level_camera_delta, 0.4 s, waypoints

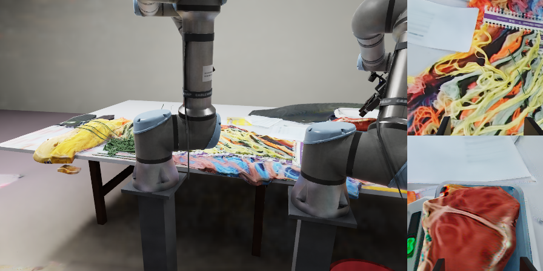R 724 285 1215, -49 83 27, 47 -1 88, 72. L 36 93 1222, 51 86 -10, -17 -2 -99, 72. Camera 425, 0 31 95, 100 0 0

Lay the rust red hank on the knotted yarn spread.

R504490498500500499499 L500500500500500500501
